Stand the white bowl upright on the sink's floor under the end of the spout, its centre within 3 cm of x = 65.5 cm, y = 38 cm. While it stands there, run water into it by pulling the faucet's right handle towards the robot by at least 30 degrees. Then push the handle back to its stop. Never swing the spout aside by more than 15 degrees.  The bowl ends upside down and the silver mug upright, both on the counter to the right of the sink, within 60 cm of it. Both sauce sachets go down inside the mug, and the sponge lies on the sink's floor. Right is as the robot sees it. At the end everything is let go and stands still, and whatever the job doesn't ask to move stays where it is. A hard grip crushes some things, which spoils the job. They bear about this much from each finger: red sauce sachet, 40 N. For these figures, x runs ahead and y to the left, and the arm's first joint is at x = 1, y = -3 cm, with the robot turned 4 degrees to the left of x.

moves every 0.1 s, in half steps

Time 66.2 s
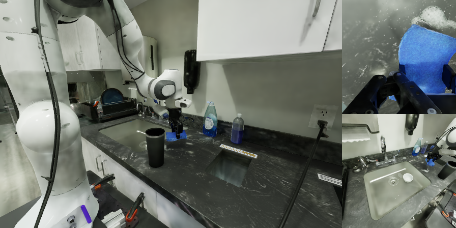C516 R502584428506599509461494592055e431451354

R398506632499478497490
R391516621497478497490
R385532607494478498490
R380542596494478498490
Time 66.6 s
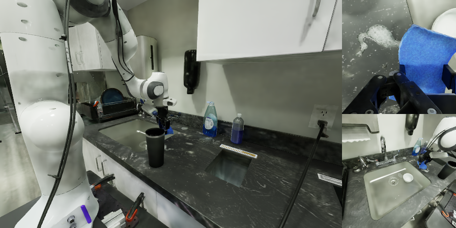C516 R483587446504600508449495586055e431453361

R377554587494478498490
R375562582495478496490
R373566579497478497490
R373570581499478497490
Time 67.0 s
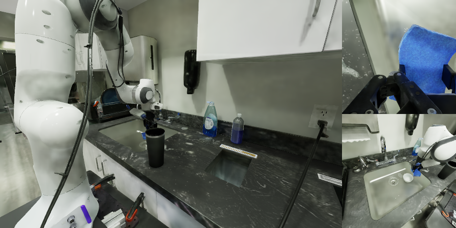C516 R462597457502600503438499578055e432457370

R373572581500478500490
R374574584500478500490
R381580582500478500490
R385584581503480499490
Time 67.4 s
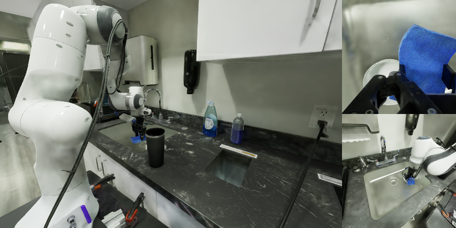C516 R441609466500600499428501569055e432463382

R405596573503484499490
R421604564504488499490
R450608553504492499490
R472608543507496498490
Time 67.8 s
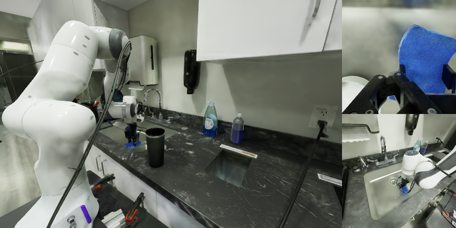C516 R428625471499600496422501563055e432473395

R492592535507498498490
R500576530507500498490
R504548527510502497490
R504524527510502497490
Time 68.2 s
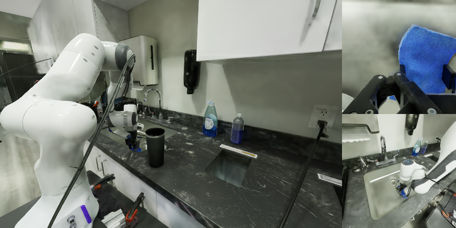C516 R428637472499600496421502562055e432482402

R500504523510502497490
R500498523510504497490
R499498521510504497527
R500498519510504497527
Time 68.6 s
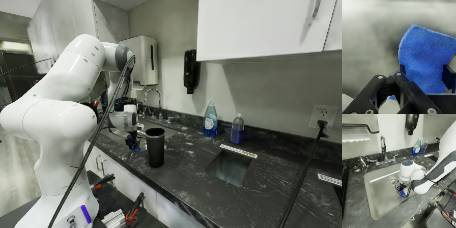C516 R428638473499600496422502562058e432483403

R500498519509502499527
R499496516509502499521
R498494512507502498512
R499494508
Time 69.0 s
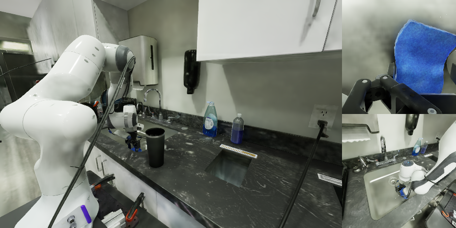C516 R428638475500600499422500563082e432484403

R501494503
R501496498
R501496498
R499496496
R499496496
R499496496
R499496496
R499496496
R501496496
R501496496
R501496496
R499496496
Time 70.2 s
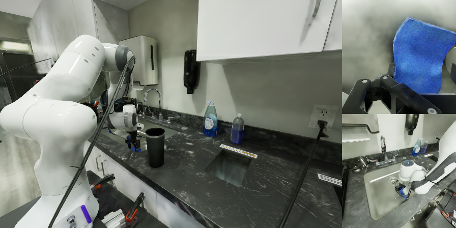C516 R428638476500600500422500563082e432484403

R499498496
hold
hold
hold
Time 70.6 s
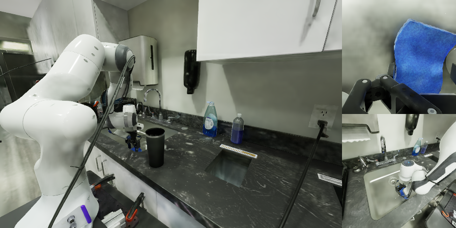C516 R428637475500600500422500563082e432483403

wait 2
R500488500
R500478500
R511454493501508503495
R520436486503516503495
R540420469504530506486
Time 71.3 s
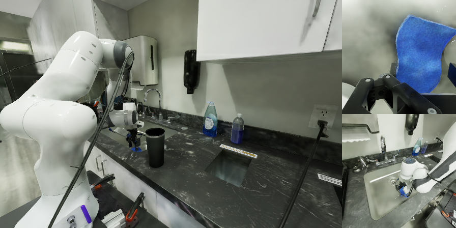C516 R430632476501600502425499566076e432479400

R555408457508542509490
R573414442511556512480
R584422434514566513489
R594442424517572512484
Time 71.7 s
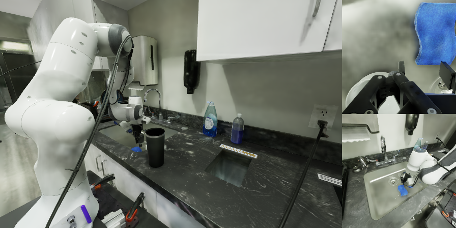C516 R443620469499600508447493584055e435470390

R594456422520574511493
R591472426520574509492
R587482431520570509500
R573490442517560506500
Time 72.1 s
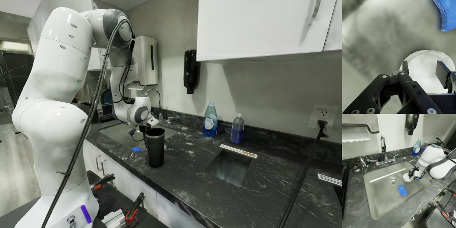C516 R457616459500599517478483596046e438464382

R561494453515552505500
R539496471511536504500
R522496484509526505500
R509496499505516504500
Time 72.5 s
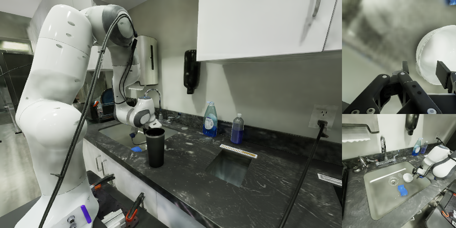C516 R466616452503597522499478597047e441463378

R501496504505508504500
R497496508503504503500
R497496508
R497498508
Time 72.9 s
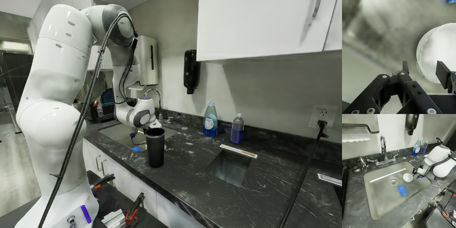C516 R466616452503597523502477597047e441463378

R497498508
R498498506
R501498504
R502500505
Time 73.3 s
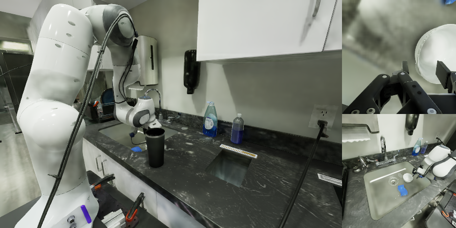C516 R466616452503597524504476597047e442463378

R503500503
hold
hold
hold
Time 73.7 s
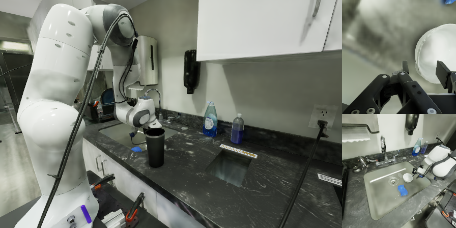C516 R466616452503597524503476597047e442463378

hold
hold
hold
hold
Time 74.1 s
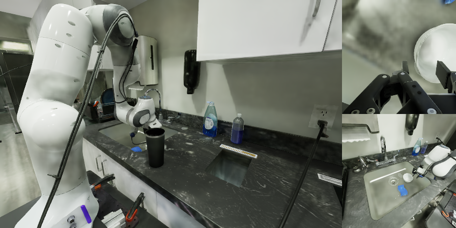C516 R466615452503597524503476597047e442463378

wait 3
R499512502
R500520506
R501536511
R503550516
R504564520
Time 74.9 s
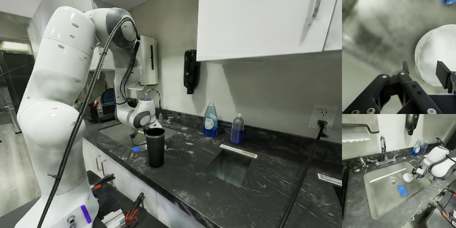C516 R466619453502597524503476597047e444465380

R505572523
R506568521
R504560518
R505546516
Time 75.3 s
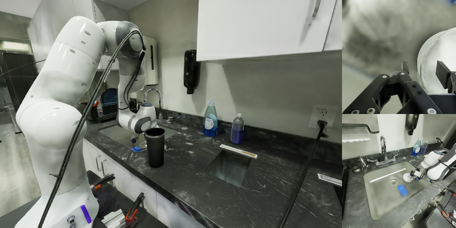C516 R466627455501597524503476597047e447471386

R506534513
R505520510
R504514506
R503508503
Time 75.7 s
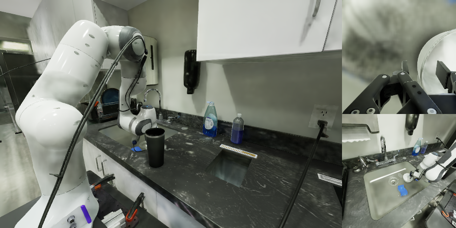C516 R466629456501597524503476597047e448474388

R503508503
R503508503499500496460
R504508501499500496460
R501508503501500498460
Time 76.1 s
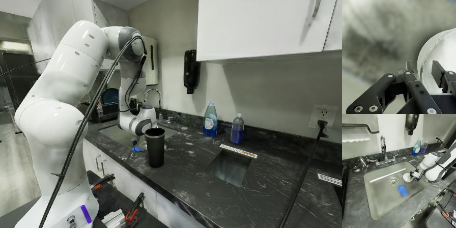C516 R467630456502597524502476597030e448474389

R499506502501500498466
R500502500500502500476
R500500500500502500485
R500498500500502500495
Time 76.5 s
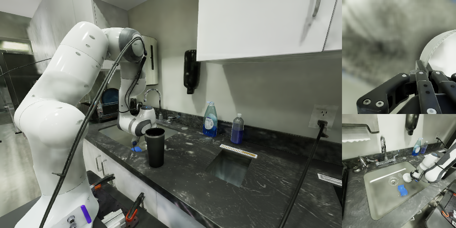C516 R467630456503597524502476597006e447475389

R500498500500502500495
R500498500500502500495
hold
hold
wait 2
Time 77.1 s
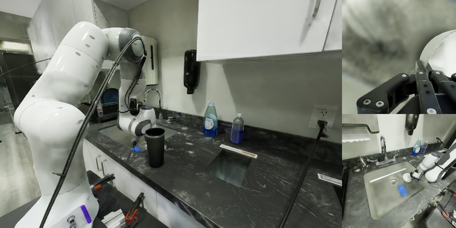C516 R467630457503597524503476597006e447475390

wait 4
R499488504
R496478505
R485462525
R475450542501500503495
R456444574
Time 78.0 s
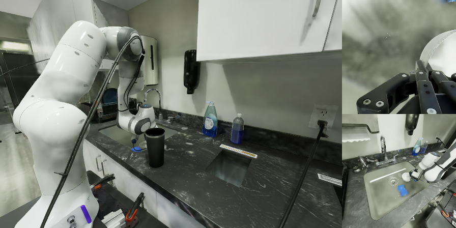C516 R466628459504597525503475597006e445474390

R442444596501498504495
R429456621502498505495
R422472636
R422488642501500504495
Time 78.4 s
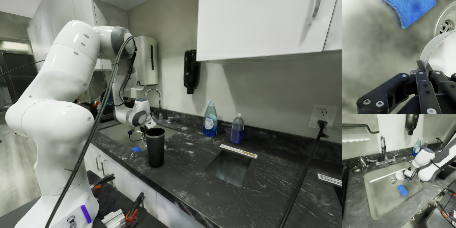C516 R454620479502596528503471596006e436473393

R424504647501500504495
R428520649501500504495
R433530646501500504495
R446540634
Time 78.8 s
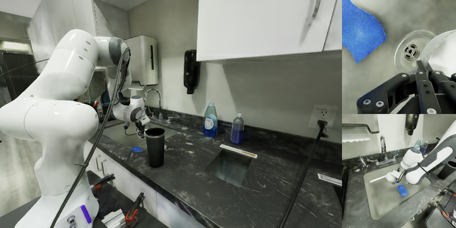C516 R443619498501595531503469595006e428479400

R455548620499500504495
R471552591
R482554570499502502495
R496550543
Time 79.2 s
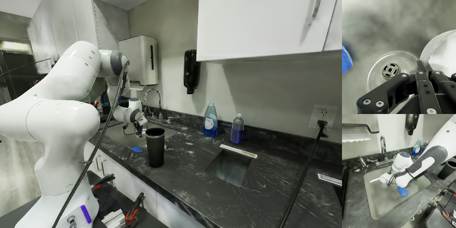C516 R435626513500595532503468595006e424490409

R504546525
R508536513
R508526509
R506518506
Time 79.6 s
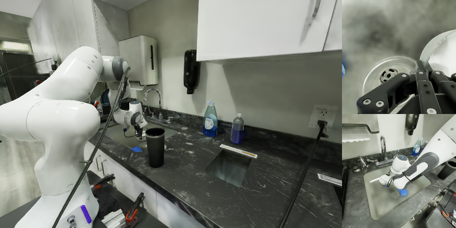C516 R435631515500595532504468595006e424495411

R507512504
R505508504
R506506502
R506504502497500501526
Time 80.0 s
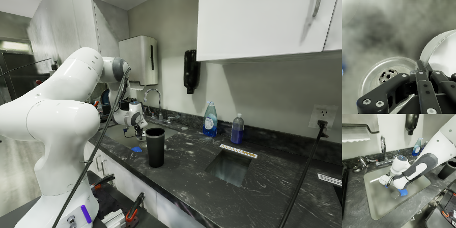C516 R435632515500595532504468595006e424495412

R506504502497500501526
R506504502497500501525
R505508498497500501516
R503510492497500503507
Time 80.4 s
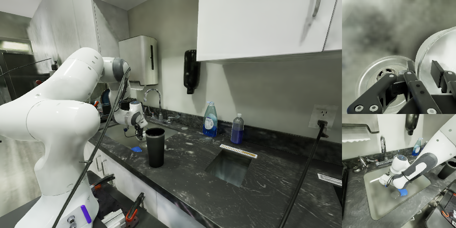C516 R435631516500595532504468595032e424496412

R503510492
R501506496
hold
R496498501
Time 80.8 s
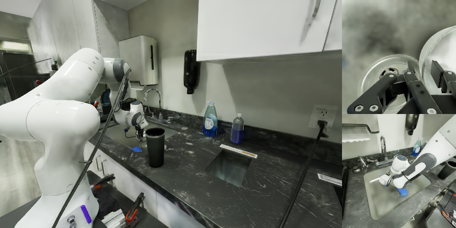C516 R436632515500595531505469595032e424496412

R494498500
R496498499
hold
hold
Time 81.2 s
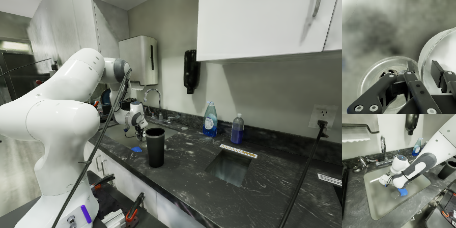C516 R435632516499595531505469595032e425496412

hold
hold
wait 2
R500486494
R501474490
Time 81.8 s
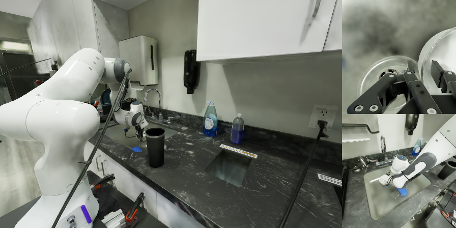C516 R436632516499595531504469595032e425496411

R508444482499500497500
R517414470499502496500
R536380455498504493500
R556356443499506491500
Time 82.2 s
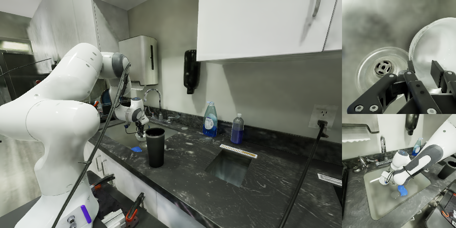C516 R439622516500594533504467594032e425489408

R575342435498508489506
R585340432498510489506
R591344432496510486508
R592348434497510484500
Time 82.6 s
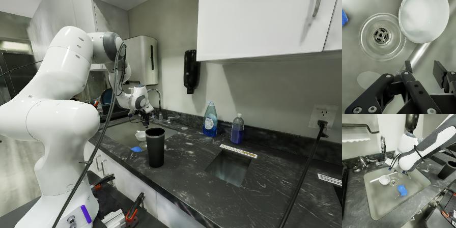C516 R453599511506594533507466594040e425475397

R600360443500510483506
R603372453501512484500
R615398472504512482500
R627420488505512480500
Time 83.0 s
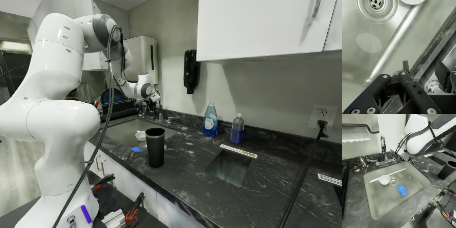C516 R470580507515593535508464593045e426467389

R639454514507512479500
R650476537509510480500
R650500556509508480500
R651518573511506480500
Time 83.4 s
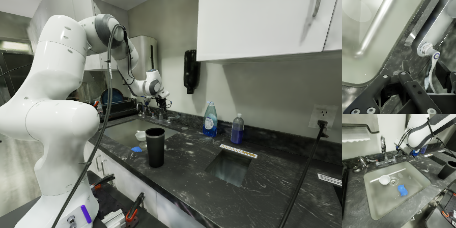C516 R491575509523590536510461591045e430469390

R628530576508502482500
R605534576510502484500
R570528566508500488500
R544520557507498492500
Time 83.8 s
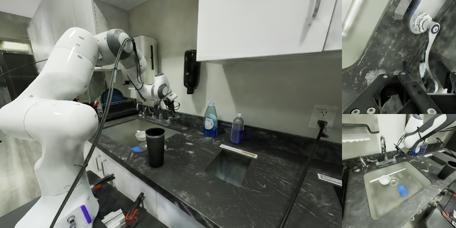C516 R505579515529588537509459591045e435477397

R523508544508498494500
R514500534508498496500
R508496526506498496500
R506494521506498496500
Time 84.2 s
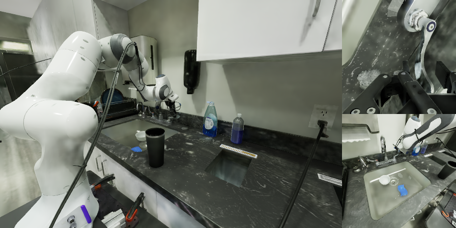C516 R507580518529588538509458590045e437480399

R504496518506500496500
R505498516505500498500
R504500514
R503500510
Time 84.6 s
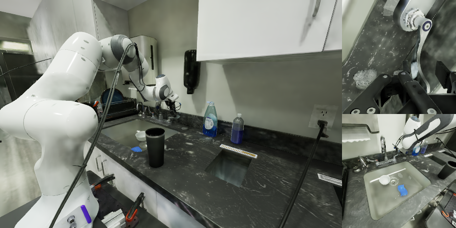C516 R508580519530587539508457590045e437481400

R502500507
hold
hold
hold
